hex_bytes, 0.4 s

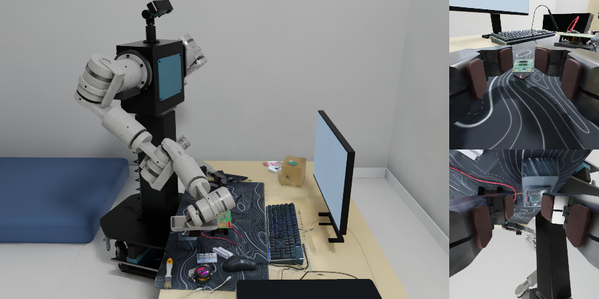R -117 861 1466, -8 57 82, -100 -3 -7, 52. L -20 918 1959, 64 12 -76, -77 2 -64, 33. Camera 962, 0 34 94, 100 0 0

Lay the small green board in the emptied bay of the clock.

8008008008008008007DB84880C80A7EC7D780FAEF
